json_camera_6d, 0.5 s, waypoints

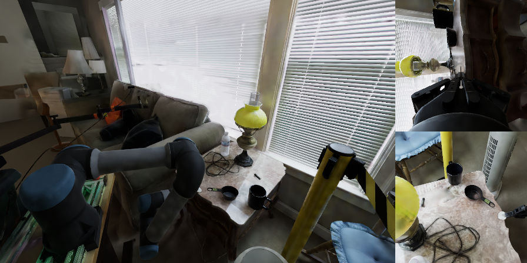R -23 339 908, 82 1 58, -23 92 31, 3. Camera 732, 0 -89 -45
{"arm": {"position": [-0.023, 0.339, 0.908], "rotation": [0.529, 0.385, -0.756, -0.228, 0.923, 0.310], "gripper": 0.003}}

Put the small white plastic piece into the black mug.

{"arm": {"position": [0.047, 0.263, 0.858], "rotation": [0.692, 0.187, -0.697, -0.322, 0.944, -0.067], "gripper": 0.000}}
